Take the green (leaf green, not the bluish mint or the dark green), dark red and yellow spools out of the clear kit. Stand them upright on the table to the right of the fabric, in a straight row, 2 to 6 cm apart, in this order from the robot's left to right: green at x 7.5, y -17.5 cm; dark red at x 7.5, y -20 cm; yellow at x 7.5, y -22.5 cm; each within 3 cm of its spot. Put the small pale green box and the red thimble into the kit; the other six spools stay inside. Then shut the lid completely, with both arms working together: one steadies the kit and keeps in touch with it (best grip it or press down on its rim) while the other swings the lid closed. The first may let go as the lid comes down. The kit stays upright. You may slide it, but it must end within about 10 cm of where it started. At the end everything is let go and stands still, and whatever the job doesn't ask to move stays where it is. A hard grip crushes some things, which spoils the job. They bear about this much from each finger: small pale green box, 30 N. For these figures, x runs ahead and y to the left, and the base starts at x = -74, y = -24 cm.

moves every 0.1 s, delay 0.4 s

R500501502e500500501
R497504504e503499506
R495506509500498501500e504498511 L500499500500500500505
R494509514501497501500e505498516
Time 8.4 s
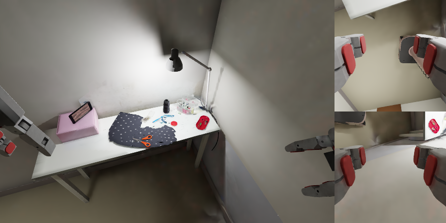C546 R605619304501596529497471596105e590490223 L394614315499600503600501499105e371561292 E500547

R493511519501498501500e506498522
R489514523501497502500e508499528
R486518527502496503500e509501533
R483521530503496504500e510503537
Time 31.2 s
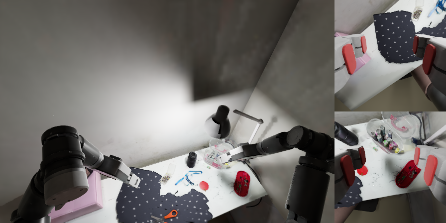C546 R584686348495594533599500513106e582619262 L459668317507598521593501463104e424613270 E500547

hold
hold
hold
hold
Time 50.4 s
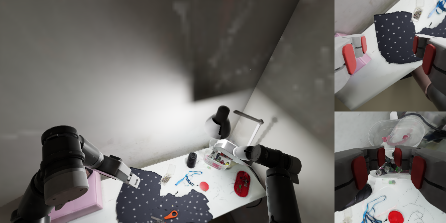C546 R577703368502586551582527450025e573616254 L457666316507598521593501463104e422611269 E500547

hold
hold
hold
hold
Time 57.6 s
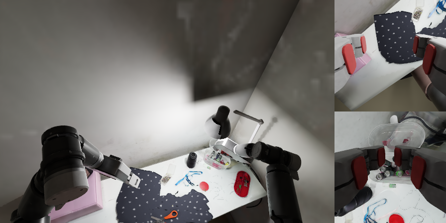C546 R578703371502586551582527450025e574616257 L457666316507598521593501463105e422611269 E500547

hold
hold
hold
hold
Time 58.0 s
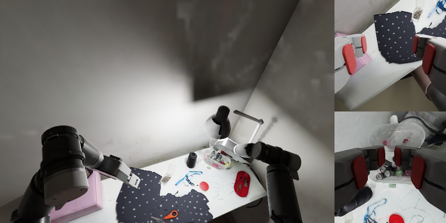C546 R578703371502586551582527450025e574616257 L457666316507598521593501463105e422611269 E500547

hold
hold
hold
hold
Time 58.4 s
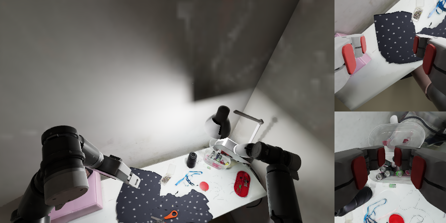C546 R578703371502586551582527450025e574616257 L457666316507598521593501463106e422611269 E500547

hold
hold
hold
hold
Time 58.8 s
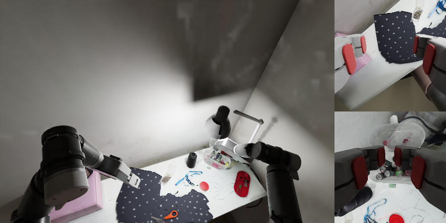C546 R578703371502586551582527450025e574616257 L457666316507598521593501463105e422611269 E500547

hold
hold
hold
hold
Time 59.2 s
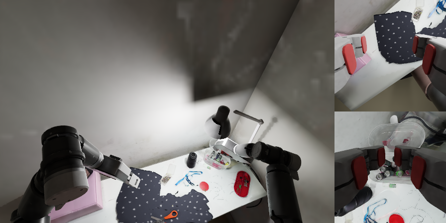C546 R578703371502586551582527450025e574616257 L457666316507598521593501463105e422611269 E500547

hold
hold
hold
hold
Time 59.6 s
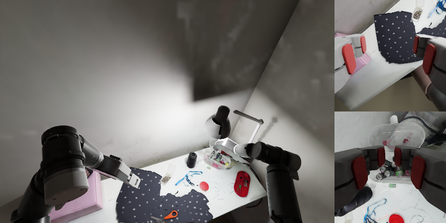C546 R578703371502586551582527450025e574616257 L457666316507598521593501463106e422611269 E500547

hold
R494498500
R488497501
R492498501
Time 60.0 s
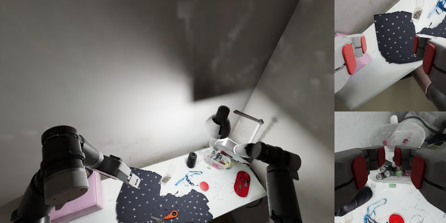C546 R578703371502586551582527450025e574616257 L457666316507598521593501463104e422611269 E500547

R492499498
R488501496
R486501496
R487501496
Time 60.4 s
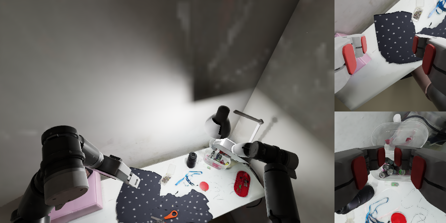C546 R575702371502586551582527450025e572615257 L457666316507598521593501463105e422611269 E500547

R489504496
R490507495e503503495
R492507495e505504495
R499505498
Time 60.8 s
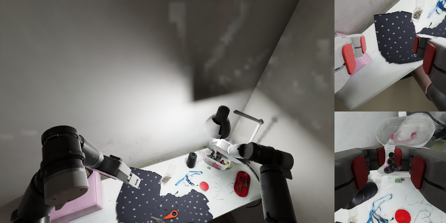C546 R571702370502586551582527450025e570614256 L457666316507598521593501463105e422611269 E500547

R504505500
R500504499
R495502498
R495500497
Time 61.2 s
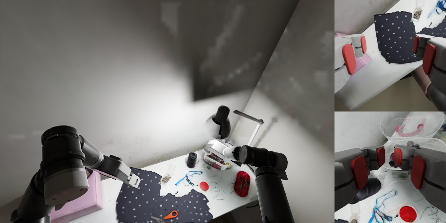C546 R566704368502586551582528450025e569615254 L457666316507598521593501463105e422611269 E500547

R496499496
R496499496
R496500496e505503496
R496500497e506503496
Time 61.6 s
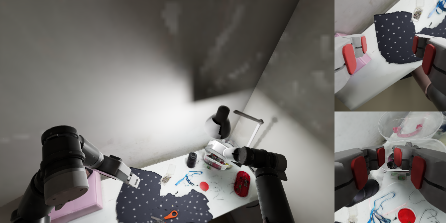C546 R567705368502586551582527450025e570615254 L457666316507598521593501463105e422611269 E500547

R497499497
R498499498
R499496499
R500492500
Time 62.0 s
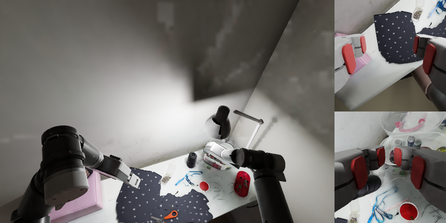C546 R564705366502586551582528450025e570615253 L457666316507598521593501463105e422611269 E500547

R501490502
R502490503
R501494502
R500498501
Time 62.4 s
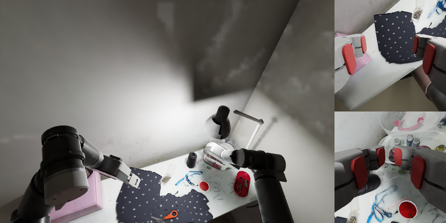C546 R564704365502586550582527450025e570616252 L457666316507598521593501463105e422611269 E500547

hold
Re504502499
Re505502499
hold
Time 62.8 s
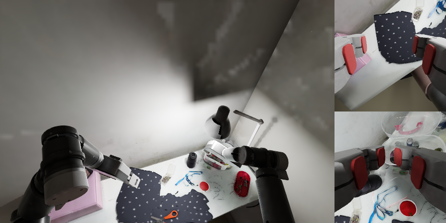C546 R564701366502586551582527450025e570615253 L457666316507598521593501463105e422611269 E500547

hold
hold
hold
hold
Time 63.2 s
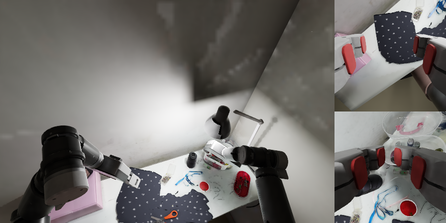C546 R564701366502586551583527450025e570615253 L457666316507598521593501463106e422611269 E500547

hold
hold
hold
hold
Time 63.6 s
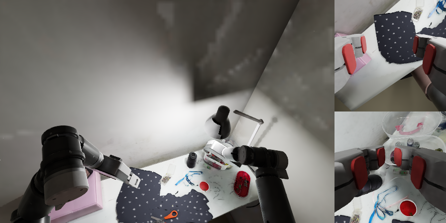C546 R564701366502586551582527450025e571615253 L457666316507598521593501463104e422611269 E500547

hold
hold
hold
hold
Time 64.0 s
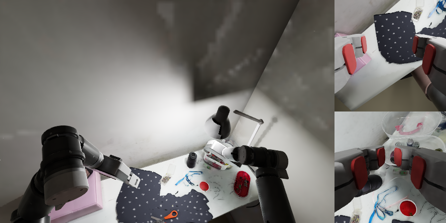C546 R564701366502586551582527450025e571615253 L457666316507598521593501463105e422611269 E500547

hold
hold
hold
hold
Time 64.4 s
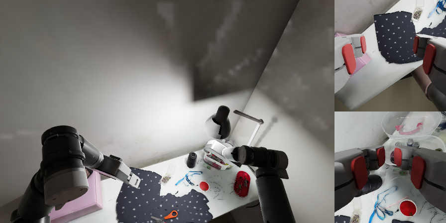C546 R564701366502586551582527450025e571615253 L457666316507598521593501463106e422611269 E500547

hold
hold
hold
hold
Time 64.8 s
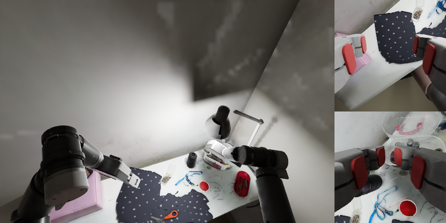C546 R564701366502586551582527450025e571615253 L457666316507598521593501463104e422611269 E500547

hold
hold
hold
hold
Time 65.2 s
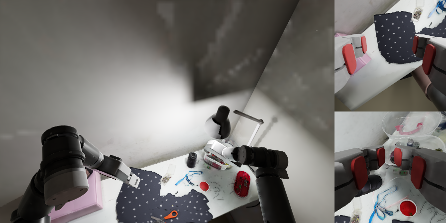C546 R564701366502586551582527450025e571615253 L457666316507598521593501463105e422611269 E500547

hold
hold
hold
hold
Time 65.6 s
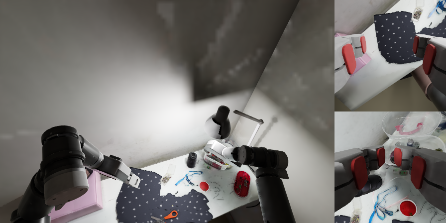C546 R564701366502586551582527450025e571615253 L457666316507598521593501463106e422611269 E500547

hold
hold
hold
hold
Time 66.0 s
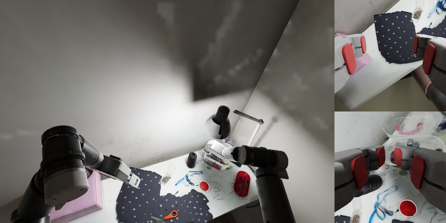C546 R564701366502586551582527450025e571615253 L457666316507598521593501463105e422611269 E500547

hold
hold
hold
hold
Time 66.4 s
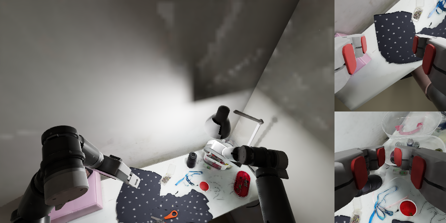C546 R564701366502586551582527450025e571615253 L457666316507598521593501463104e422611269 E500547

hold
hold
hold
hold
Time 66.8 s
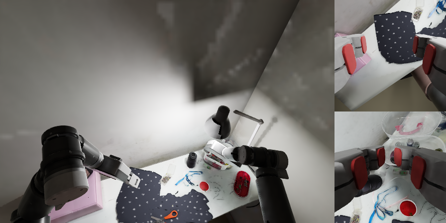C546 R564701366502586551582527450025e571615253 L457666316507598521593501463105e422611269 E500547

hold
hold
hold
hold
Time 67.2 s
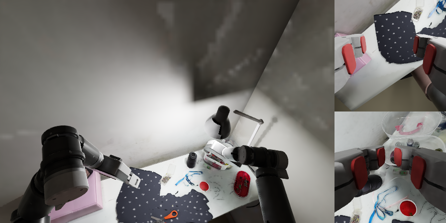C546 R564701366502586551582527450025e571615253 L457666316507598521593501463105e422611269 E500547

hold
hold
hold
hold
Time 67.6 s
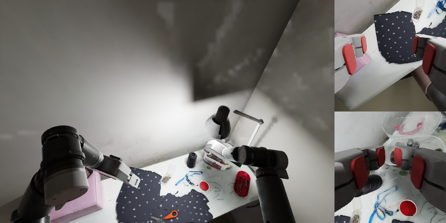C546 R564701366502586551582527450025e571615253 L457666316507598521593501463104e422611269 E500547

hold
hold
hold
hold
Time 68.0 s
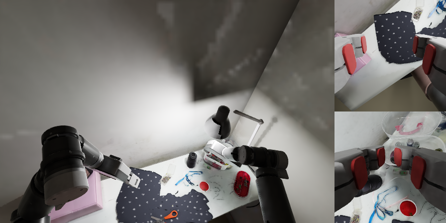C546 R564701366502586551582527450025e571615253 L457666316507598521593501463105e422611269 E500547

hold
hold
hold
hold
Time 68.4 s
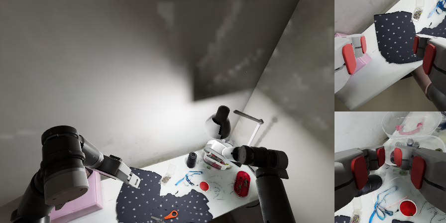C546 R564701366502586551582527450025e571615253 L457666316507598521593501463105e422611269 E500547

hold
hold
hold
hold
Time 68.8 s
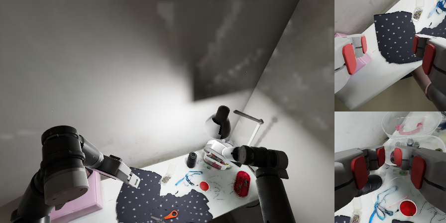C546 R564701366502586551582527450025e571615253 L457666316507598521593501463105e422611269 E500547

hold
hold
hold
hold
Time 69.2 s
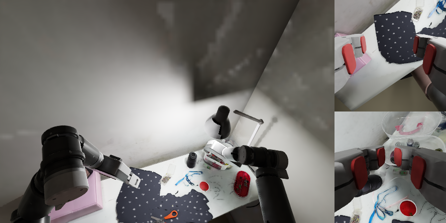C546 R564701366502586551582527450025e571615253 L457666316507598521593501463106e422611269 E500547

hold
hold
hold
hold
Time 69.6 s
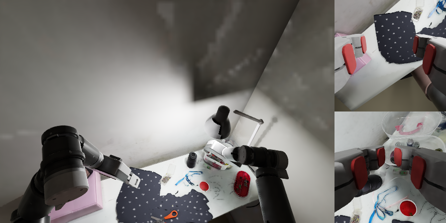C546 R564701366502586551582527450025e571615253 L457666316507598521593501463104e422611269 E500547

hold
hold
hold
hold
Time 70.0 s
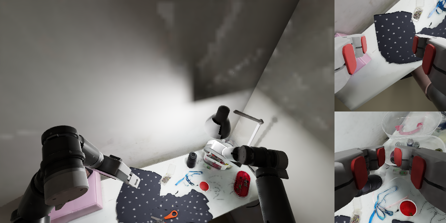C546 R564701366502586551582527450025e571615253 L457666316507598521593501463105e422611269 E500547

hold
hold
hold
hold
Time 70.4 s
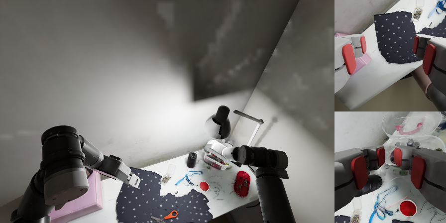C546 R564701366502586551582527450025e571615253 L457666316507598521593501463106e422611269 E500547

hold
hold
hold
hold
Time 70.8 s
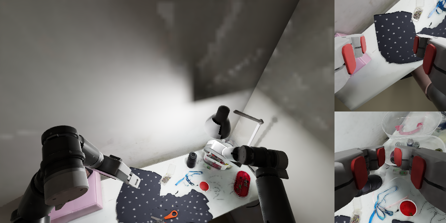C546 R564701366502586551582527450025e571615253 L457666316507598521593501463105e422611269 E500547

hold
hold
hold
hold
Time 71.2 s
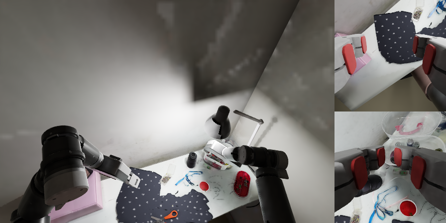C546 R564701366502586551582527450025e571615253 L457666316507598521593501463104e422611269 E500547

hold
hold
hold
hold
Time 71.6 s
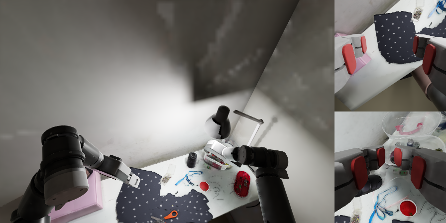C546 R564701366502586551582527450025e571615253 L457666316507598521593501463105e422611269 E500547

hold
hold
hold
hold
